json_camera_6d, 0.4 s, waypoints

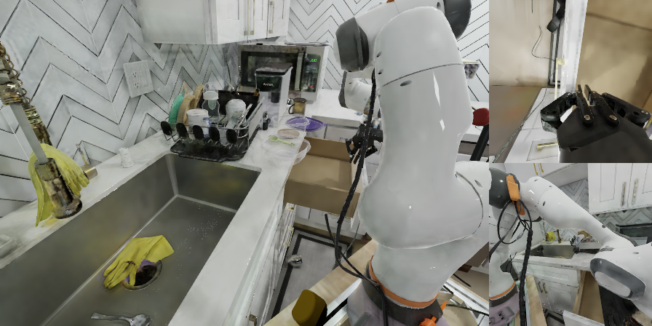R 473 -11 999, -16 83 53, -95 -28 14, 14. Camera 425, 0 -86 -51
{"arm": {"position": [0.473, -0.011, 0.999], "rotation": [-0.269, 0.483, -0.833, -0.949, -0.280, 0.144], "gripper": 0.014}}

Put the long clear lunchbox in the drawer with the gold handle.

{"arm": {"position": [0.413, -0.131, 0.962], "rotation": [-0.144, 0.510, -0.848, -0.982, -0.180, 0.058], "gripper": 0.023}}
